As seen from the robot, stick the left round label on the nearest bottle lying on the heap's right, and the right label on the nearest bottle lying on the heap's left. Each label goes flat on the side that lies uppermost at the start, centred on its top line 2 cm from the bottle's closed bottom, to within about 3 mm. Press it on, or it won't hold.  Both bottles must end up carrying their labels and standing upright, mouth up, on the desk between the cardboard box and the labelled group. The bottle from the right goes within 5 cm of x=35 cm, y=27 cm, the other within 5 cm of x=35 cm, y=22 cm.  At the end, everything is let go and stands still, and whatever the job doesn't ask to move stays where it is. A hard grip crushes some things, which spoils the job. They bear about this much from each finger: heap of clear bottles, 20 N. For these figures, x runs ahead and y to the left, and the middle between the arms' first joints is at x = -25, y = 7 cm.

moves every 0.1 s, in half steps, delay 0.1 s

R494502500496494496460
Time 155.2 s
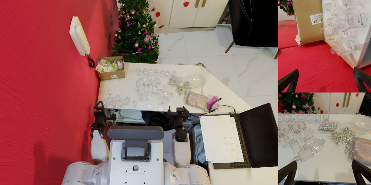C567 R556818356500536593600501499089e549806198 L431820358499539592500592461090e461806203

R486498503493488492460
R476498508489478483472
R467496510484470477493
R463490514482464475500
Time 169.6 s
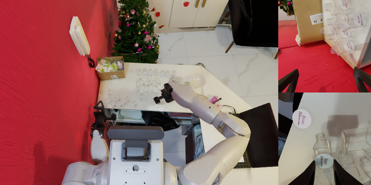C567 R544837375501600498456502590029e618763301 L431820358499539592500592461090e461806203

hold
R502504498
R502506496
R502508496
R502508496
R502508496
R502508496
R502508496
R502508496
R502508496
R502508496
R502508496
R502508496
R502498496
R502488498
R507486489
R513484483
R515492487
R516502497
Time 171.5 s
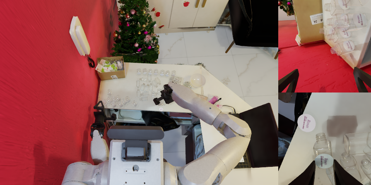C567 R543836373501600498455502589029e619763300 L431820358499539592500592461090e461806203

R510502501500502500519
R506498504500502500519
R506496504500502498513
R504494504
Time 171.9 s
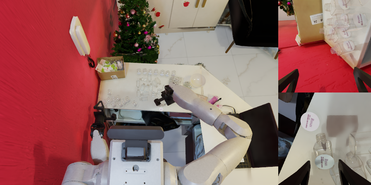C567 R544838372501600498455502589046e620763299 L431820358499539592500592461090e461806203

R506492506
R506490506
R504494504
R502496502
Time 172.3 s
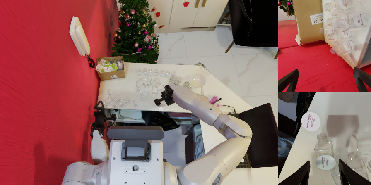C567 R544838372501600497455503589046e620763299 L431820358499539592500592461090e461806203

R502496502
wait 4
R498502500504498496500
R496506498507494489500
R487510493515490479500
R479514487518486473500
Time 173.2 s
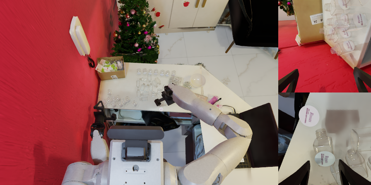C567 R546838373508600502455502589046e619763300 L431820358499539592500592461090e461806203

R467514486520484473500
R463510490518484475500
R472504496513488483500
R480500499507492489500
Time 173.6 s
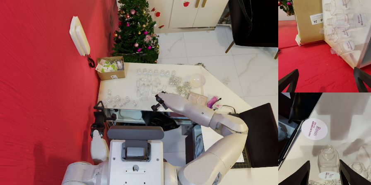C567 R543842370526595515447501585046e616763303 L431820358499539592500592461090e461806203

R488498501504496496495
R492496503502498500495e499490510
R494498500502500502494e500492506
R496498502502500502494
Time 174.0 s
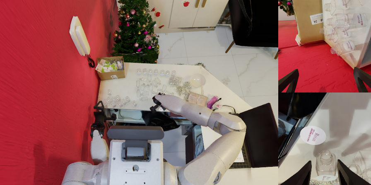C567 R542842370530594518445501584041e615763305 L431820358499539592500592461090e461806203

R494498502500498502494
R496500500500498500494
R498502498500500500494
R500502498500500500494
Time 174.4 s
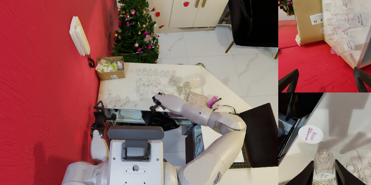C567 R541841370529594519445500583032e615762305 L431820358499539592500592461090e461806203

R500502498500500500495
hold
hold
hold
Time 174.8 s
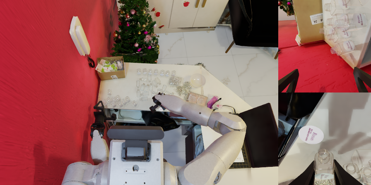C567 R541841370529594519445500583028e615762305 L431820358499539592500592461090e461806203

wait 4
R496486500498502506495
R492474503497504510508
R478448505494508524500
R471430514492512533500
R453438521491514539500
